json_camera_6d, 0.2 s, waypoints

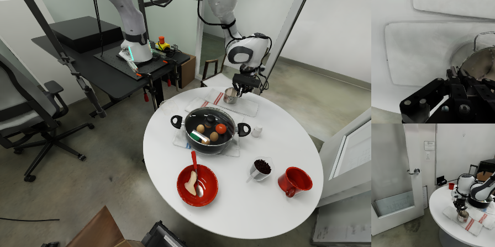R 336 -178 906, -1 64 77, -89 -36 29, 4. Camera 631, 1 -66 -75
{"arm": {"position": [0.336, -0.178, 0.906], "rotation": [-0.457, 0.678, -0.576, -0.890, -0.356, 0.287], "gripper": 0.004}}

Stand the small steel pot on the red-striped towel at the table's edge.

{"arm": {"position": [0.338, -0.171, 0.912], "rotation": [-0.466, 0.662, -0.587, -0.885, -0.351, 0.307], "gripper": 0.000}}
